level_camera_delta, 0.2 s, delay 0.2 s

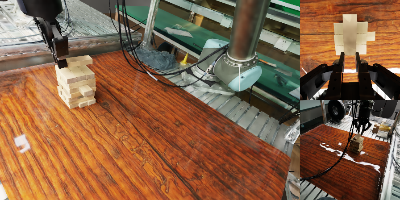R -179 233 400, 13 99 11, 66 0 -75, 25. Camera 371, 13 60 79, 98 -21 0

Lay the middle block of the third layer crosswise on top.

R500508499501498499499
